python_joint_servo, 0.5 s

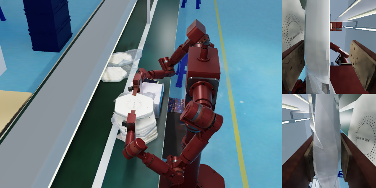R joints -62 72 49 -97 106 47 23, 376 20 223, 4 100 -1, 0 -1 -100, 20. L joints 62 82 -94 -102 -96 89 -40, 351 219 230, 8 -100 0, 0 0 100, 47. Camera 122 1552 1300, 11 -82 -56, -99 -14 0
right.servo_j([-1.081, 1.251, 0.859, -1.692, 1.854, 0.826, 0.395])
right.gripper.move(0.020)
left.servo_j([1.088, 1.430, -1.648, -1.777, -1.671, 1.554, -0.697])
left.gripper.move(0.047)

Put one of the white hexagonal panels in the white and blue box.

right.servo_j([-1.095, 1.217, 0.883, -1.713, 1.891, 0.843, 0.375])
right.gripper.move(0.000)
left.servo_j([1.084, 1.414, -1.665, -1.771, -1.689, 1.569, -0.699])
left.gripper.move(0.046)
